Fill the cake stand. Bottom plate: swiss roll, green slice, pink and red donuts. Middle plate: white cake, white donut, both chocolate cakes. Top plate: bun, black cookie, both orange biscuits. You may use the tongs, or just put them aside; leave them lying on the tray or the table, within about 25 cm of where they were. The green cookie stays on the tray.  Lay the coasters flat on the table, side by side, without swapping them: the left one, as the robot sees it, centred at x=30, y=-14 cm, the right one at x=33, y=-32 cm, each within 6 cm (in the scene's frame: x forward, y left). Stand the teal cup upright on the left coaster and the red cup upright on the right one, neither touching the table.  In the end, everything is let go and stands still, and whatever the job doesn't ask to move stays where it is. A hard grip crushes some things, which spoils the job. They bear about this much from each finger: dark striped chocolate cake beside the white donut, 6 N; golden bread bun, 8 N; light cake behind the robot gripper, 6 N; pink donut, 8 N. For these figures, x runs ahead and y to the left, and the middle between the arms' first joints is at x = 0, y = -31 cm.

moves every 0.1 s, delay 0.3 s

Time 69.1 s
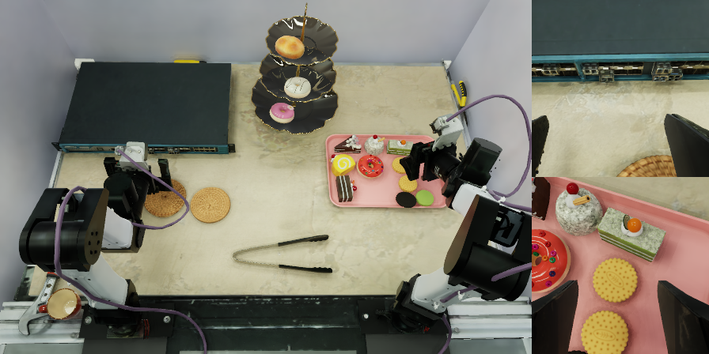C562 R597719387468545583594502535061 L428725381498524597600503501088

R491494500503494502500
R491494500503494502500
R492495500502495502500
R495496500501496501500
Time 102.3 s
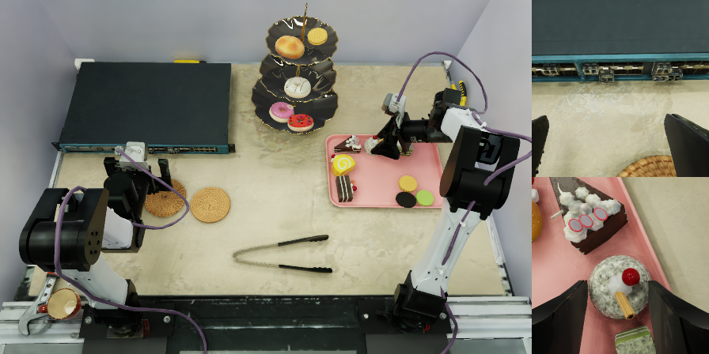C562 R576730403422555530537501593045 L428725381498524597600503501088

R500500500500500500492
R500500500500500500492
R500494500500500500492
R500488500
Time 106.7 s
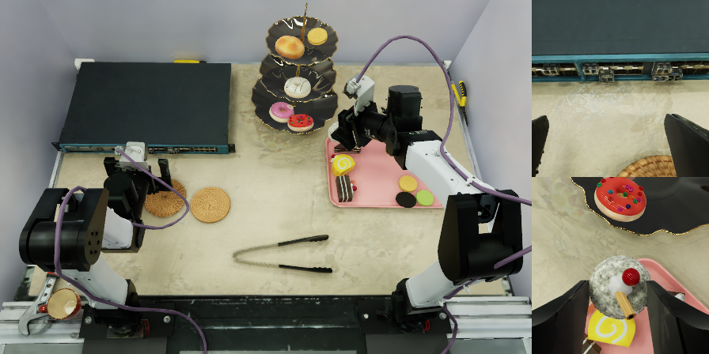C562 R545703396441551563572498569043 L428725381498524597600503501088

R483464518513540504490
R481459522515541505490
R479458526516541505490
R478463525515542506490
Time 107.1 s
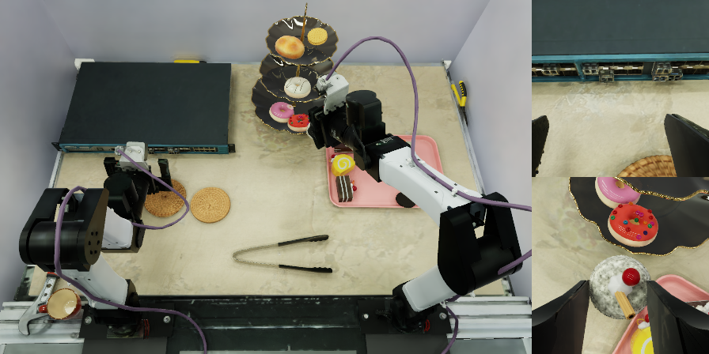C562 R532700395458550576586495551043 L428725381498524597600503501088

R480468523514542506490
R481470520513541506490
R483473517512541505490
R485476515511540504490
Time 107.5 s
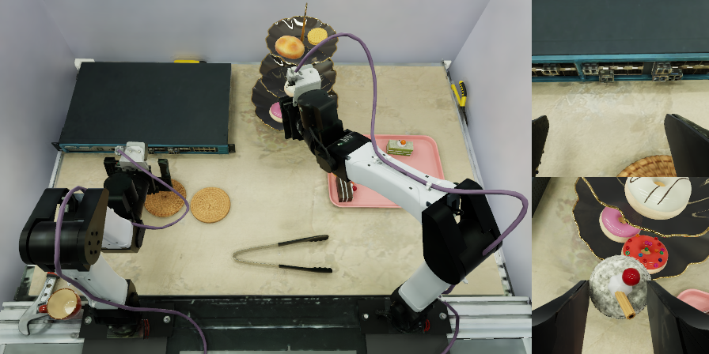C562 R518693398478542588596492528043 L428725381498524597600503501088

R488479513510539503490
R496483516509536502490
R503486519509533501490
R515491525507527500490
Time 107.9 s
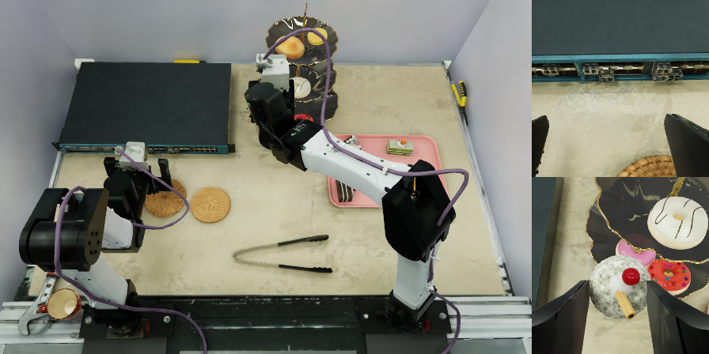C562 R506688403498536593600495505043 L428725381498524597600503501088

R523494529506522499490
R529496532505517498490
R532494535505514499490
R528492527506512499490
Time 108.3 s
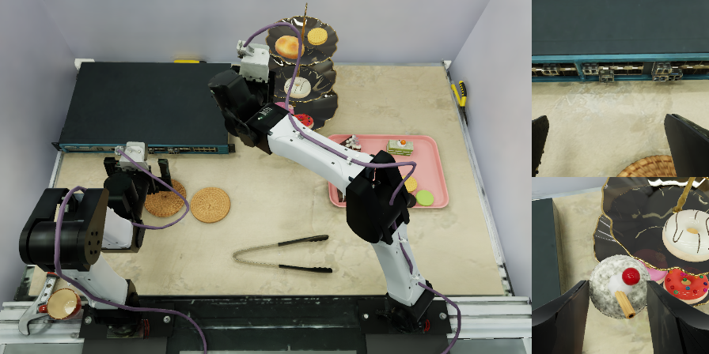C562 R498687411518532593598498482043 L428725381498524597600503501088

R522493522505509499490
R515494518505507499490
R510493518506506500490
R509495516506506500490
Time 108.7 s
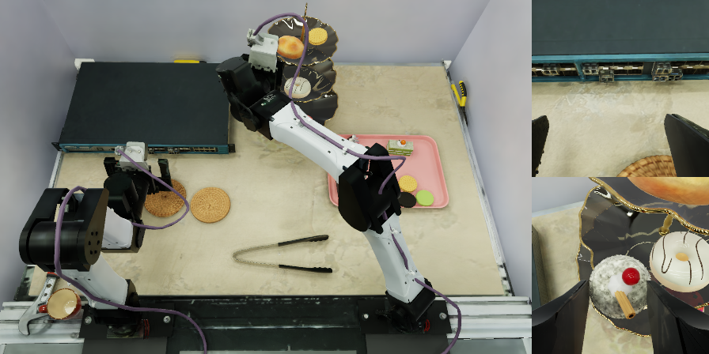C562 R505689421526532591596497473043 L428725381498524597600503501088

R510496513506506501490
R510494511507506501490
R508491509507506502490
R508494507507506502490
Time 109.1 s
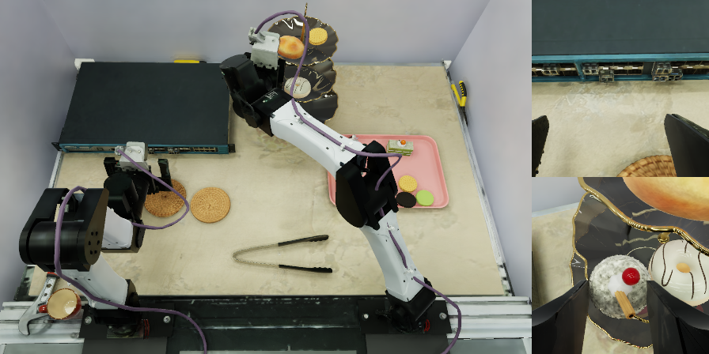C562 R505692424526532591596495474043 L428725381498524597600503501088

R508499506505506501490
R509503506505506500490
R511505505504507500490
R511504504504507499523
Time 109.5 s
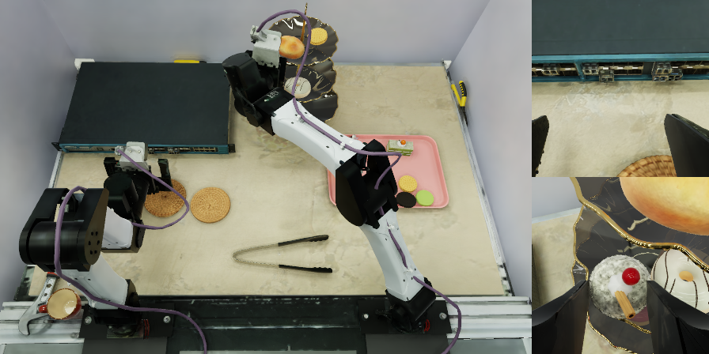C562 R505691426525531592597497474043 L428725381498524597600503501088

R510502503504507499523
R510500503504507500519
R510500502504507499500
R510500502504507499500
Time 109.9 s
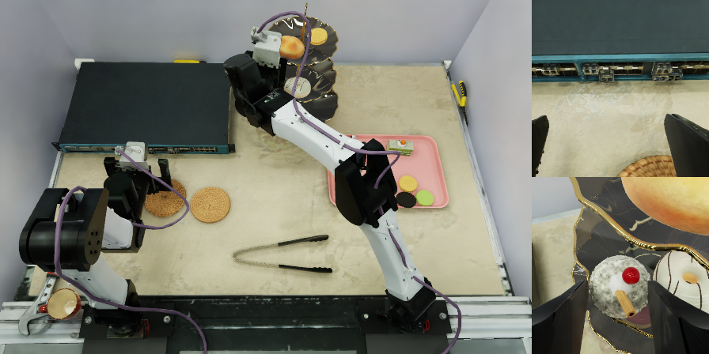C562 R506693427525531592597498474054 L428725381498524597600503501088

R510500502503507499500
R510499501503506499500
R509498500502505499500
R506496500502503500500
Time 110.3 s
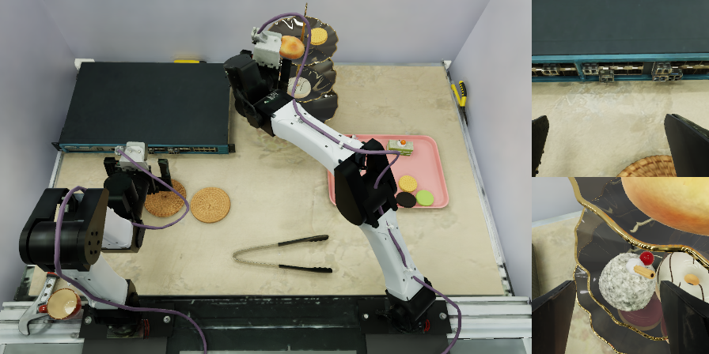C562 R506693427526529592596499473065 L428725381498524597600503501088

R503495500
R501495499
R500497499
R500497499
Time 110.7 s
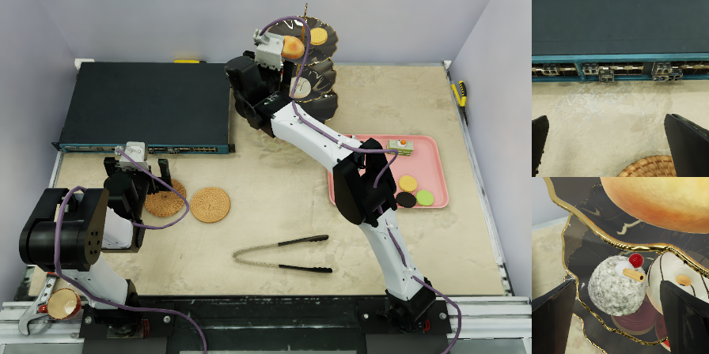C562 R508694428531527591595498469065 L428725381498524597600503501088

R499496499
R499496499
R499496499
R499496499
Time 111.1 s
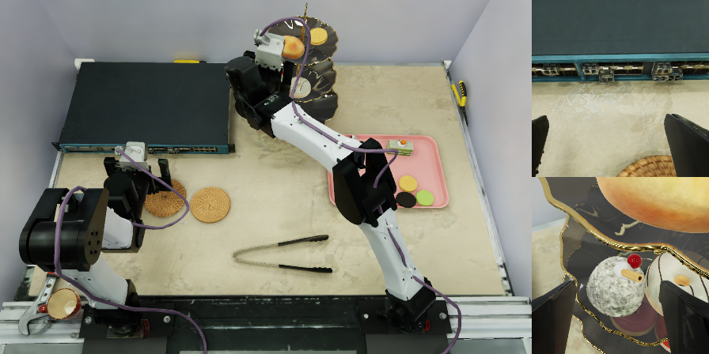C562 R508694428531527591595498468065 L428725381498524597600503501088

R499496499
R499496499
R499496499
R498488496
R497480493
R494476483
R492470474
R487467463
R485469455
R491481450501501501492
R498492450499501499492
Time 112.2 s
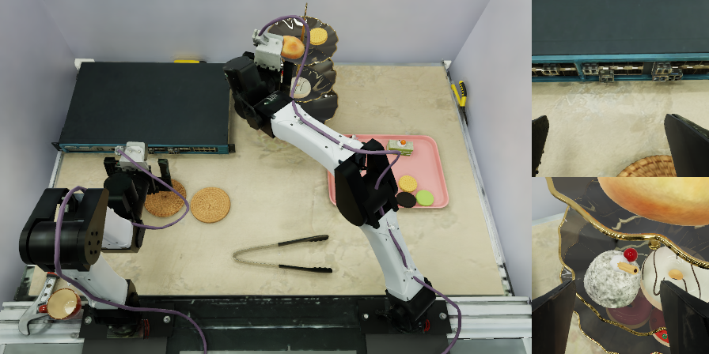C562 R507691424530528591595496469065 L428725381498524597600503501088

R512503454497500499484
R521506459497499499488
R529509464498498501492
R530508470499496503500
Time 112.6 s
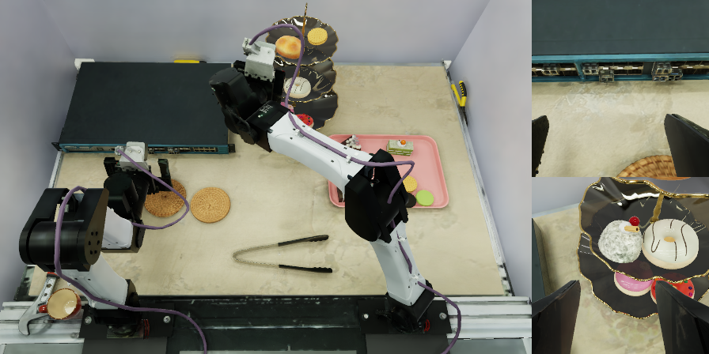C562 R503685410527528592596498472056 L428725381498524597600503501088

R526508474500494505500
R524509477499492506500
R522510479499492506500
R523512480499491505500
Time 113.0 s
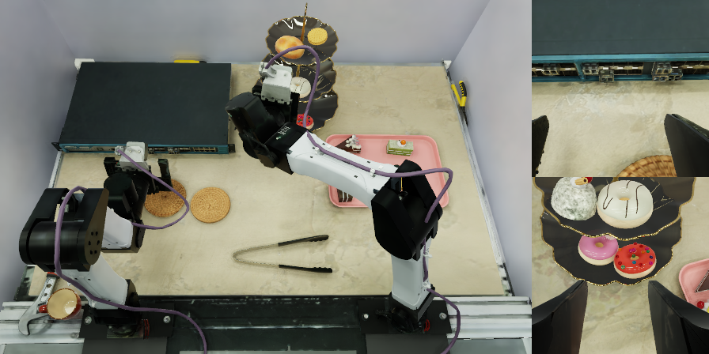C562 R514689397527531591596492474047 L428725381498524597600503501088

R523512480498491504500
R523514479498490503500
R522513479498490503500
R523514479498490503500
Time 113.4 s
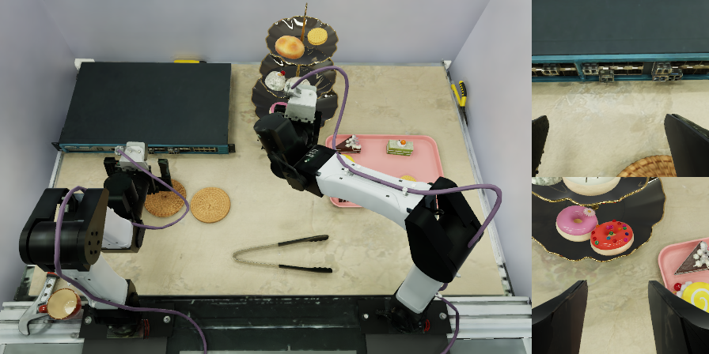C562 R524694388520535592598495480047 L428725381498524597600503501088

R522514479498490503500
R522515479497490503500
R522515479497490503500
R522516479497490502500
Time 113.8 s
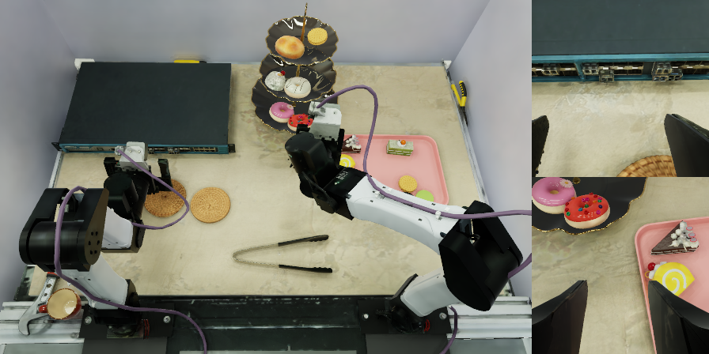C562 R535699380513538592599496488047 L428725381498524597600503501088

R522517478497489502500
R520517479496489501500
R511513486497491501500
R507513489497491501500
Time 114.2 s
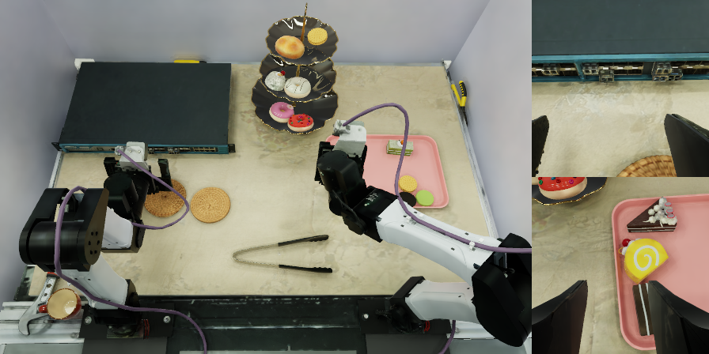C562 R546703372507541591600497494047 L428725381498524597600503501088

R505516489496492500500
R508518489496493499500
R506514491497494500500
R501510494497494499500
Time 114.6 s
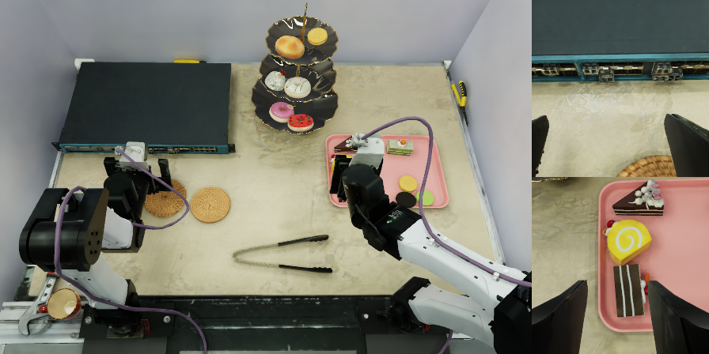C562 R552706366500542591600499500047 L428725381498524597600503501088

R499513496497495499500
R497514498497496499500
R498516498497497499500
R497513500498497500500
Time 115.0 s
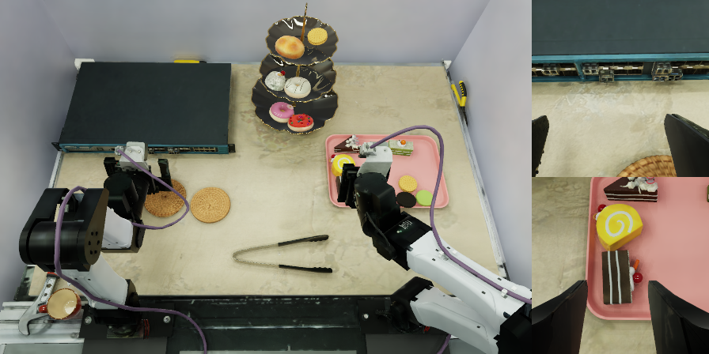C562 R556709364497543590600500503047 L428725381498524597600503501088

R496511501
R496510502
R496508502
R495505503
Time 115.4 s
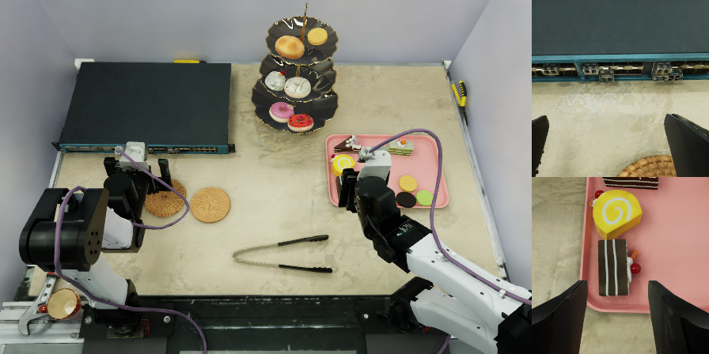C562 R556712362497545589600499504047 L428725381498524597600503501088

R495503503
R495503503
R495504503
R496504502
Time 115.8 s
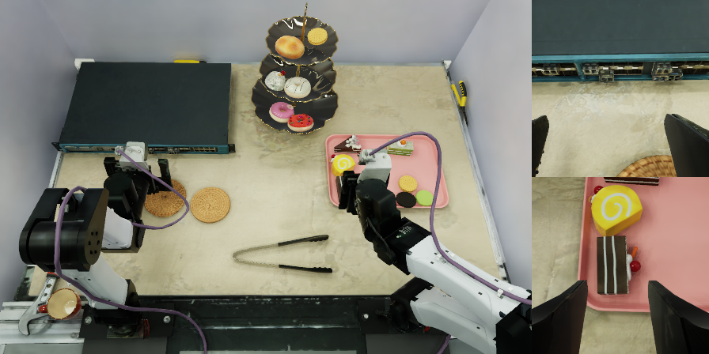C562 R557714362496545589600499505047 L428725381498524597600503501088

R496504502
R498502501
hold
hold
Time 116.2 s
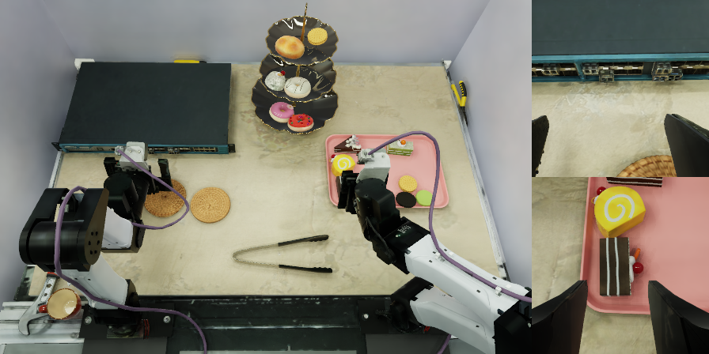C562 R556714362495545589600499506047 L428725381498524597600503501088

hold
hold
R499509507
R498519513500499500500
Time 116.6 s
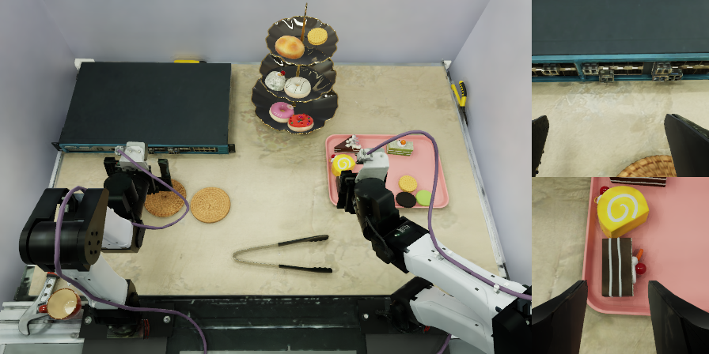C562 R555715363494545589600500507047 L428725381498524597600503501088

R498528514
R496529512
R494516510504498502500
R493507510506498503500
R494501509507499504500
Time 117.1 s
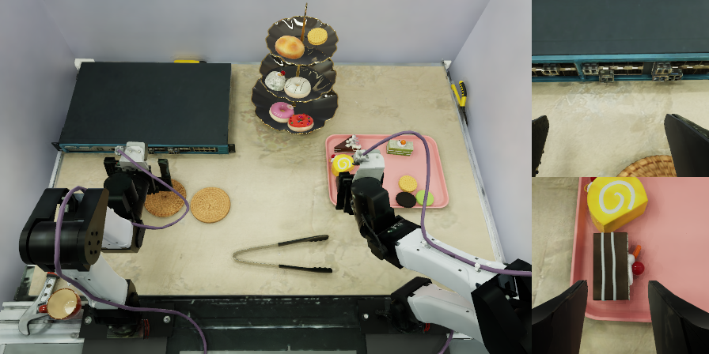C562 R556722364496549587600498506047 L428725381498524597600503501088

R495501507506500503500
R496504505504500503500
R497504504503500502500
R498501504503500502500
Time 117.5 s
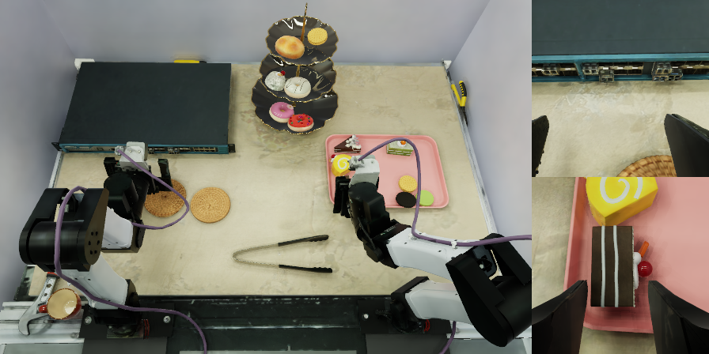C562 R556729366494548587600498508047 L428725381498524597600503501088

R497498503503500502500
R498496503503500502482
R498496502502500501482
R499498501501500501486
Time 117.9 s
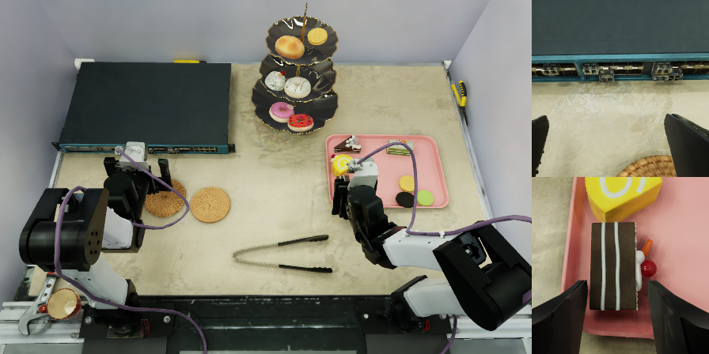C562 R555732366494547588600498508047 L428725381498524597600503501088

hold
hold
hold
R499494500
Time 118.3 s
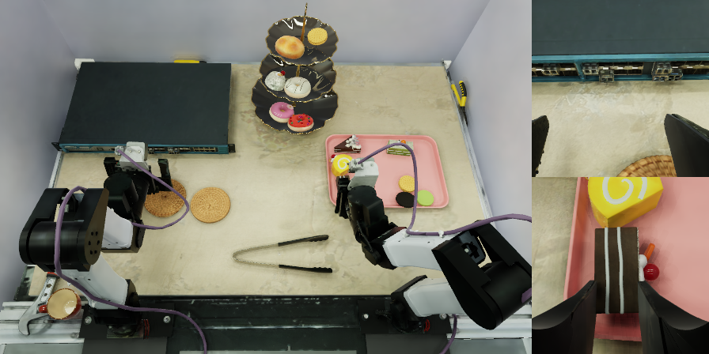C562 R555731367493546589600499508029 L428725381498524597600503501088

R499488500
R499477500
R500468501
R499462502
R499463502
R501478498496500498500
R502492496495500497500
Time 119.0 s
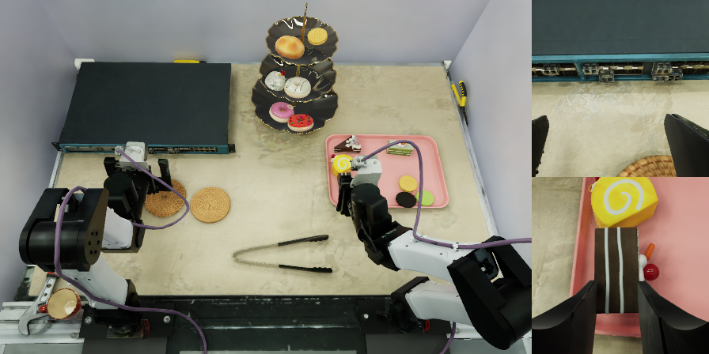C562 R555725367493543590600501508029 L428725381498524597600503501088

R502501496495500497500
R501501498496500497500
R500497500
R499495501
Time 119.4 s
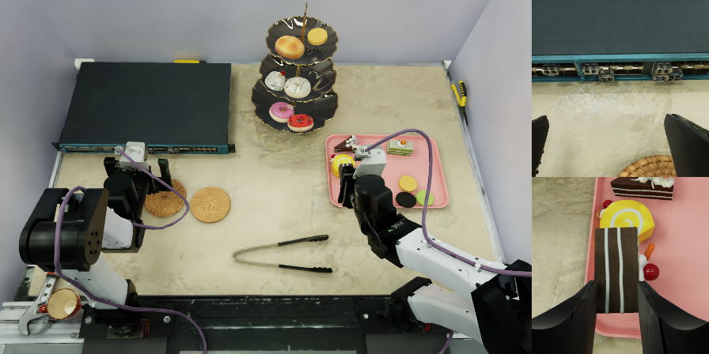C562 R555718367493543590600501508029 L428725381498524597600503501088

R499494502
R499495502
R500497501
hold
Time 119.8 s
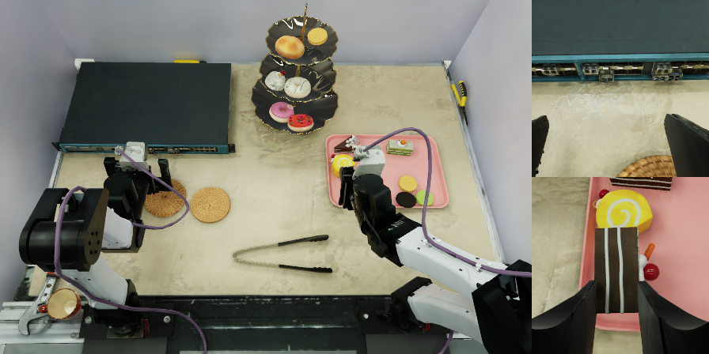C562 R555718367493546589600499508029 L428725381498524597600503501088

hold
R501498501
R501498501
R502491513502495502500
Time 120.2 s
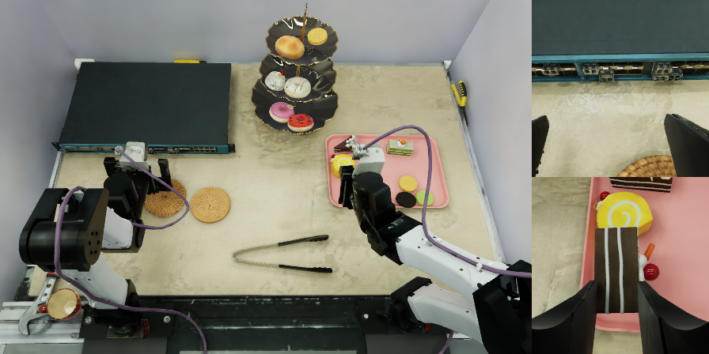C562 R555718367494546588600499508029 L428725381498524597600503501088

R502485525504488503500
R502479536505483504500
R496476541506477504500
R489476541506473504500
R486475540507471505500
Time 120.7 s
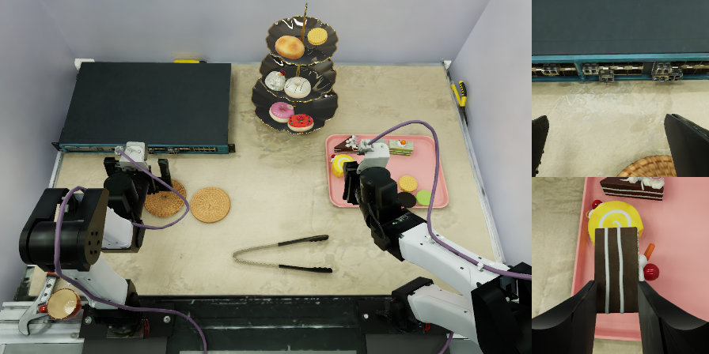C562 R558716371492546589600499509029 L428725381498524597600503501088

R485475539508470505500
R485475537508470505500
R486475537508470505500
R487475536508470505500
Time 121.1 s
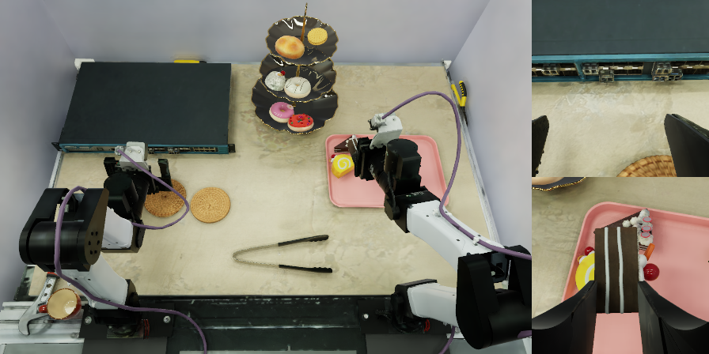C562 R561710384477543587597502525029 L428725381498524597600503501088

R488476535508470505500
R489479532507470505500
R489482530505471505500
R490485528503471505500
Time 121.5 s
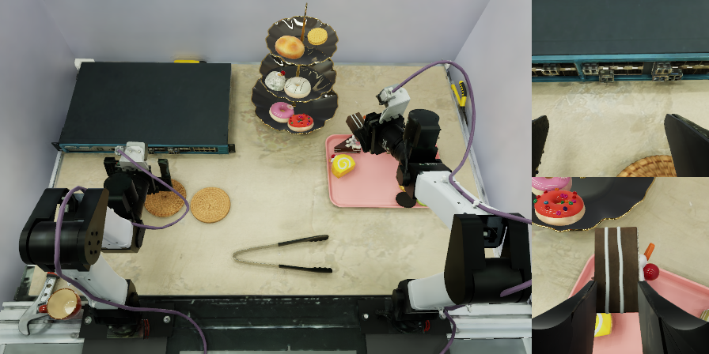C562 R562702398457536583589504545029 L428725381498524597600503501088

R491487526502471505500
R492489525501471505500
R493491522500472505500
R493493521499473505500
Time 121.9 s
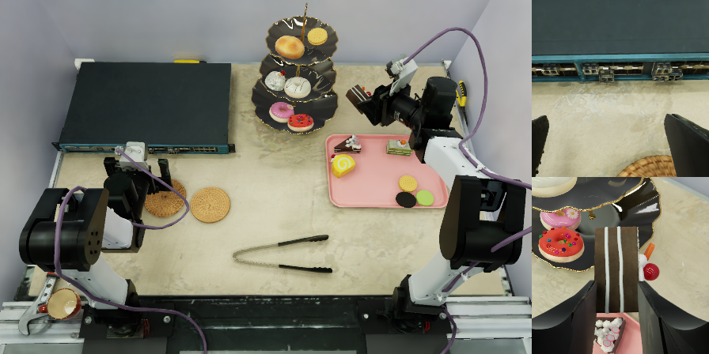C562 R562694412439528574577501564029 L428725381498524597600503501088

R491496518498474505500
R490499516497476505500
R484504514496478505500
R478508513495481505500
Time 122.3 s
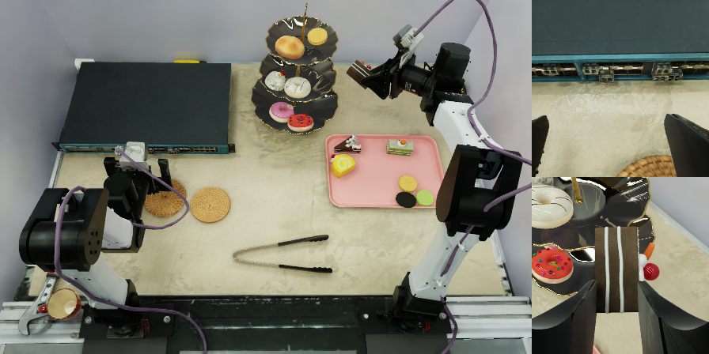C562 R563686425424522561562498579029 L428725381498524597600503501088

R470513509494485505500
R463517507493488505500
R455518504493490504500
R454516505493492504500
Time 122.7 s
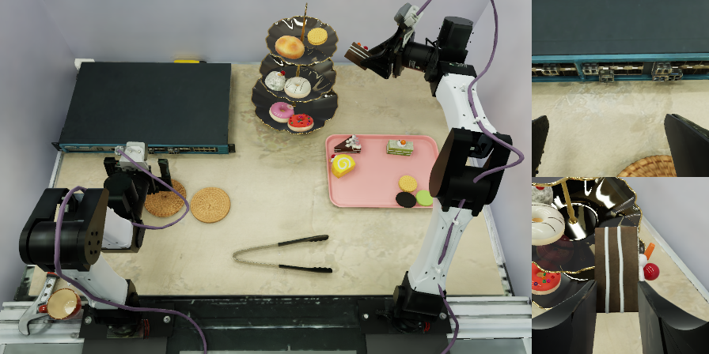C562 R562682435415519549549495587029 L428725381498524597600503501088

R467514502493495503500
R475515504494498503500
R482516506495499502500
R483517508496500502500
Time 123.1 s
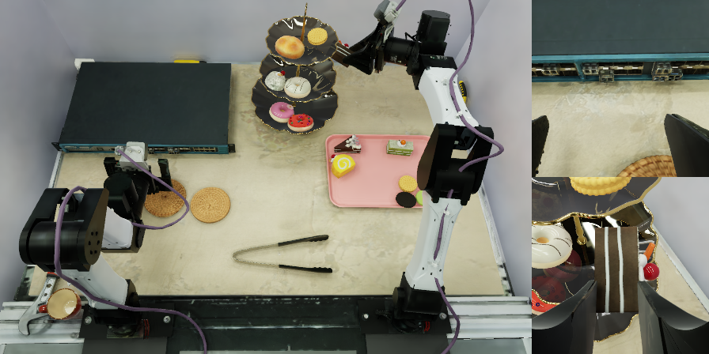C562 R550684438411519542542496591029 L428725381498524597600503501088

R484520507496499502500
R486521504496499502500
R489520503497499502500
R492518502497499501500
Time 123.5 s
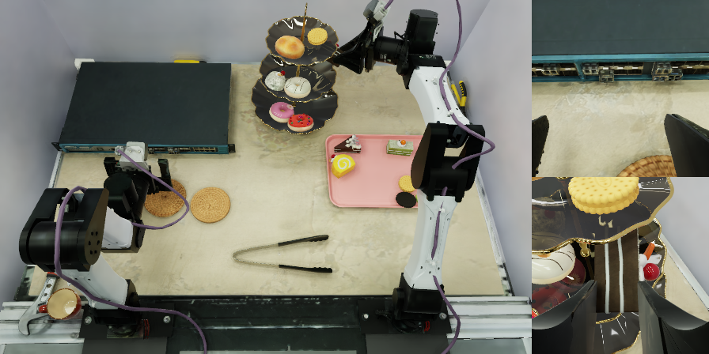C562 R546685439411519541542498591029 L428725381498524597600503501088

R493520501496499501500
R492524500495499501500
R492527500495498501500
R492526499495498501500
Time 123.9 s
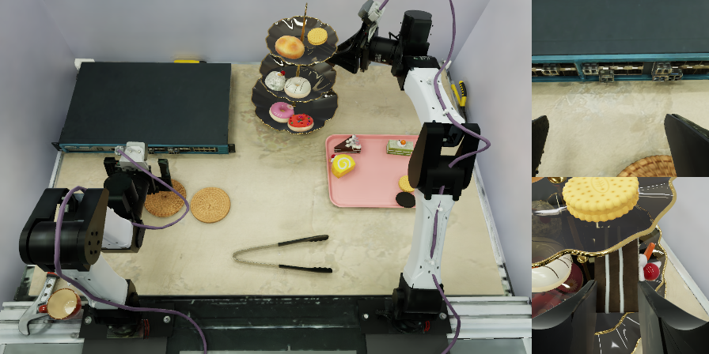C562 R543687441411518542542498591029 L428725381498524597600503501088

R493525498495498502516
R493522497495498502516
R493521497495498502513
R493521496495498501500
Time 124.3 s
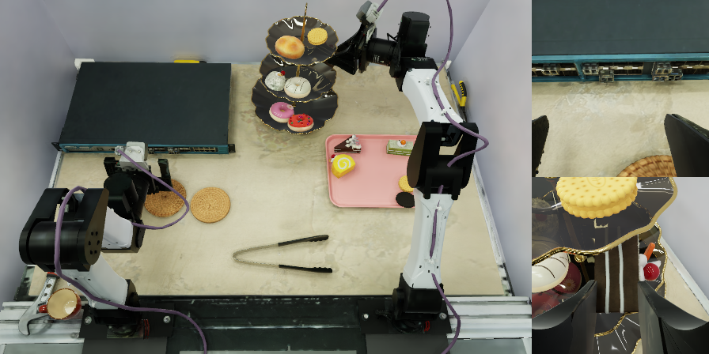C562 R543689441411518542542497591031 L428725381498524597600503501088

R493521496494498501500
R494520496494498501500
R496516497495499501500
R498508497497499501500
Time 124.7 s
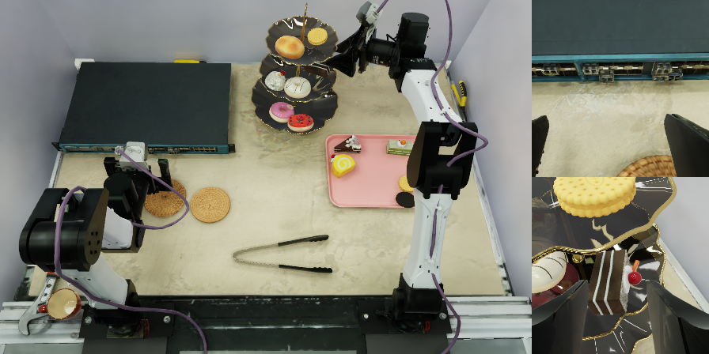C562 R542689442411518542542497591045 L428725381498524597600503501088

hold
R500495500
R500495500
R500495499
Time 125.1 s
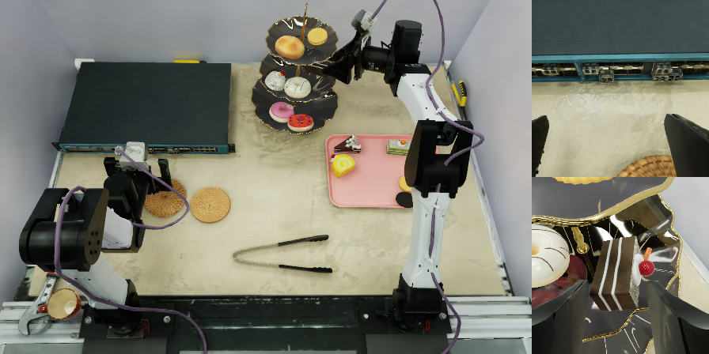C562 R541695441411520540541503591045 L428725381498524597600503501088

R500495499
R500496500
R501496500
R501496500
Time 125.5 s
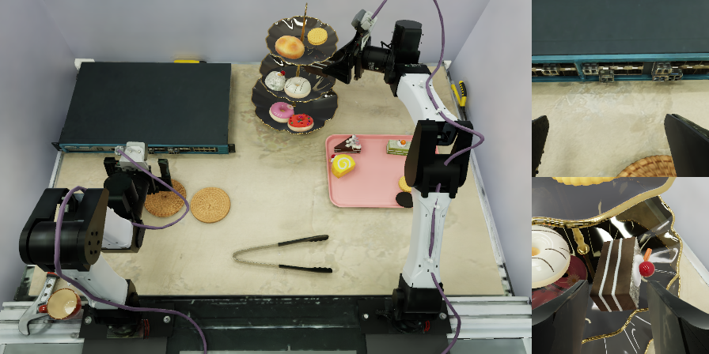C562 R541695441410519540541503591045 L428725381498524597600503501088

R501496500
R501496501
R501497501
R501497501
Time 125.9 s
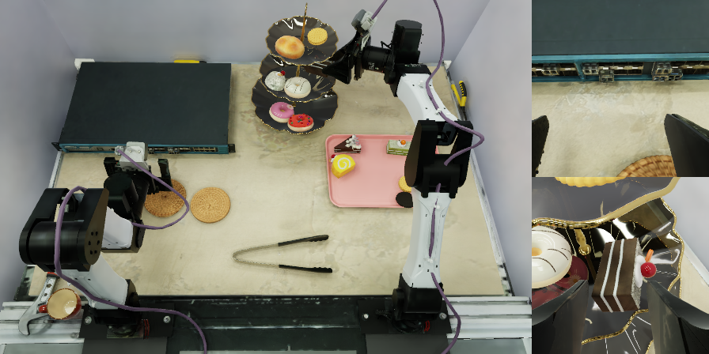C562 R541695440410519539541503591045 L428725381498524597600503501088

R501497501
R501497501
R501497501
R501497500
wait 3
R503492498
R506484497
R514479493
R522477489
R532479484
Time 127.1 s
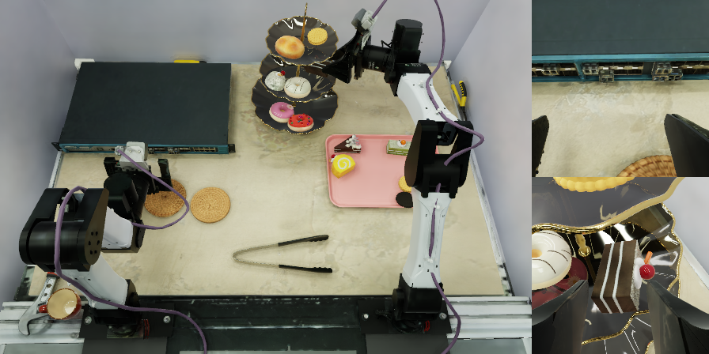C562 R541694441410519539540502591045 L428725381498524597600503501088

R539476480
R538477473
R535483467501499499500
R526497460499500498527
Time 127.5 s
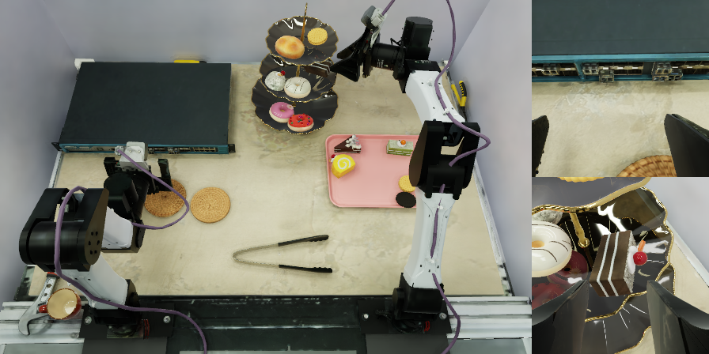C562 R547691440410519540541504591045 L428725381498524597600503501088

R518507456498500498527
R507515454497501497519
R501517455498502497500
R497518458500503496500
